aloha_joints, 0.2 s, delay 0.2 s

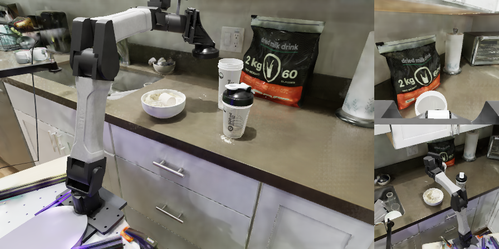R joints 10 111 115 -18 58 13, 526 -51 261, 65 -75 -13, -76 -65 0, 40. Camera -235 -456 427, 73 47 -50, 55 -84 1
[0.172, 1.931, 1.999, -0.320, 1.019, 0.220, 0.54]

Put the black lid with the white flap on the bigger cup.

[0.057, 2.154, 2.281, -0.300, 0.901, 0.175, 0.00]
